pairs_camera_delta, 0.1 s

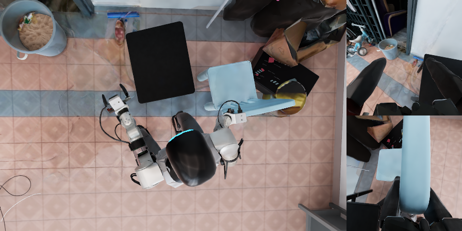R 314 -6 1225, 51 -23 83, 19 97 15, 29. L -274 -104 1059, -49 -82 30, 87 -49 8, 82. Camera 1801, 9 5 -99

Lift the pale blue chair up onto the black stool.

R: position x=+32 y=-12 z=-34 rotation rx=-2.1 ry=+3.3 rz=+0.4 grip=-29 | L: position x=+0 y=+0 z=+0
